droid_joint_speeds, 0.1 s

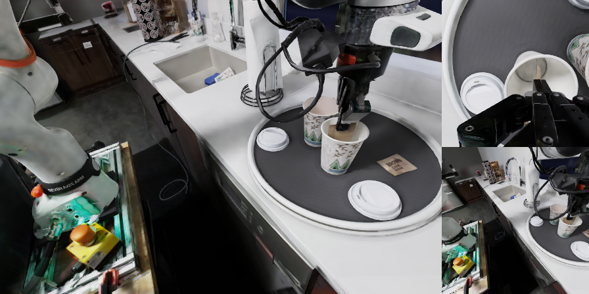R joints -21 22 -5 -101 2 123 9, 588 -277 147, -2 0 -100, 59 81 -1, 3. Camera 253 -518 447, 21 72 -67, 90 -41 -15

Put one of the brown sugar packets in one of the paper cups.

[-0.01, 0.07, 0.01, -0.05, 0.01, 0.12, -0.01, 1.00]
